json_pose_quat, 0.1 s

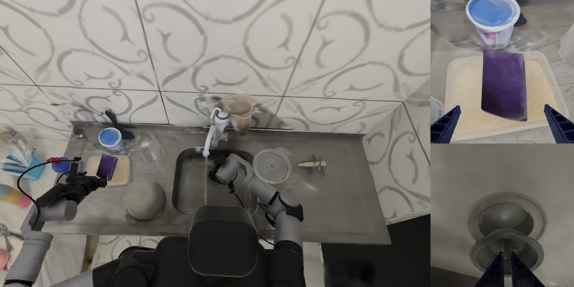R 468 -8 -63, 23 15 -96, -57 82 0, 10. L 365 517 139, 77 -2 -64, -3 -100 0, 92. Camera 0 1 1128, 48 0 -88, 4 -100 2
{"right": {"position": [0.468, -0.008, -0.063], "rotation": [0.132, -0.295, 0.946, 0.040], "gripper": 0.010}, "left": {"position": [0.365, 0.517, 0.139], "rotation": [0.007, 0.905, -0.011, 0.424], "gripper": 0.092}}

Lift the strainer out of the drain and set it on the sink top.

{"right": {"position": [0.467, -0.009, -0.061], "rotation": [0.133, -0.296, 0.945, 0.041], "gripper": 0.000}, "left": {"position": [0.365, 0.516, 0.139], "rotation": [0.008, 0.906, -0.013, 0.424]}}
